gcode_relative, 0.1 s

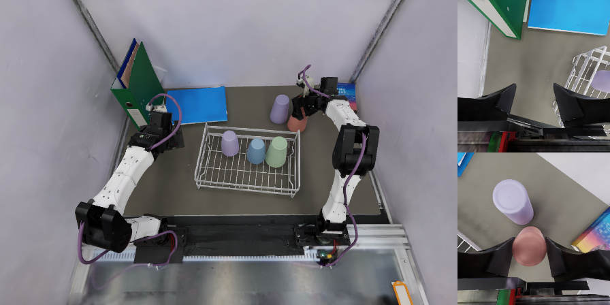R 526 -277 108, 61 41 -68, 57 -82 1, 69. L 315 282 182, 65 21 -73, 25 -97 -6, 86. Camera -163 8 944, 49 4 -87, 0 -100 -4

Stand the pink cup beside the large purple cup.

T1 G91 G1 X0.0 Y0.0 Z0.0 A0.0 B0.0 C0.0 S39.8
